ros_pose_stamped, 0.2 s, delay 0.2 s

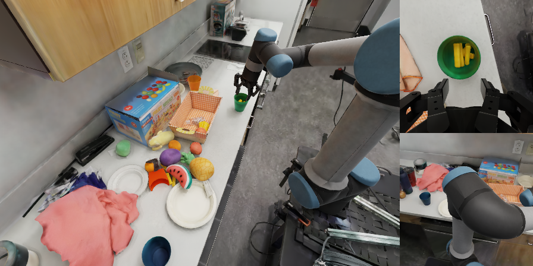R 439 -291 126, 14 -3 -99, -95 29 -14, 48. Camera 342 486 685, 26 -62 -74, -92 -39 0
pose: {position: {x: 0.4394, y: -0.2905, z: 0.1257}, orientation: {x: -0.594, y: 0.801, z: -0.054, w: 0.049}}
gripper: {position: 0.0482}

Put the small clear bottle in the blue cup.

pose: {position: {x: 0.5651, y: -0.1838, z: 0.1398}, orientation: {x: -0.420, y: 0.907, z: -0.021, w: 0.017}}
gripper: {position: 0.0500}
